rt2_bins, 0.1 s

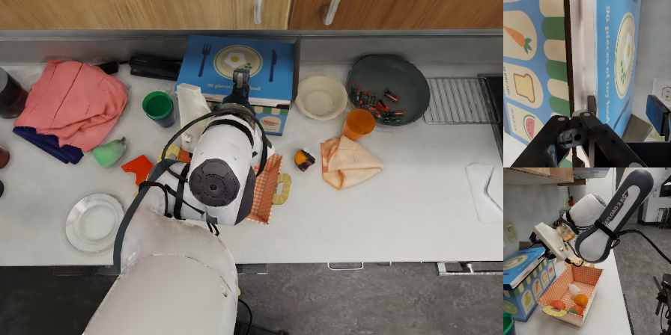R 768 120 219, 81 14 -58, 57 10 82, 54. Camera 416 -4 795, 29 9 -95, 30 -96 1

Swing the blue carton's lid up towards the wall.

0 127 128 124 128 129 128 11
